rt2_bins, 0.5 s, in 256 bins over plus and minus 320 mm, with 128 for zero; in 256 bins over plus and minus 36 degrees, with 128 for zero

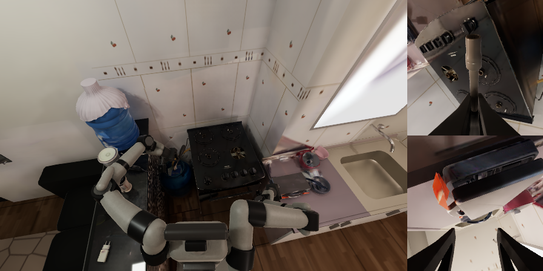R 321 -498 47, 32 -71 -63, 93 11 34, 44. L 445 130 271, 7 -53 -85, 32 82 -48, 7. Camera -104 -34 1159, 63 1 -77, -2 -100 -3

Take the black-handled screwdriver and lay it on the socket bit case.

0 131 131 128 130 127 132 129 128 128 128 128 128 128 255
